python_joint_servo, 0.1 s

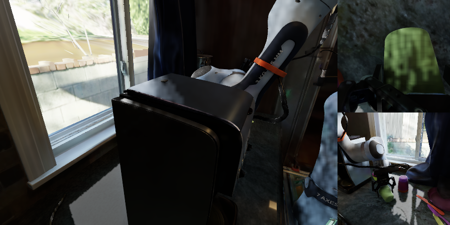R joints 3 -9 -11 -158 -26 135 -40, 317 -96 23, -24 -26 -93, -79 62 3, 88. Camera 240 538 446, 41 -83 -39, -90 -44 0
arm.servo_j([0.052, -0.156, -0.192, -2.756, -0.452, 2.354, -0.704])
arm.gripper.move(0.088)

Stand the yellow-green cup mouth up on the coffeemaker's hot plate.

arm.servo_j([0.053, -0.146, -0.181, -2.733, -0.480, 2.348, -0.668])
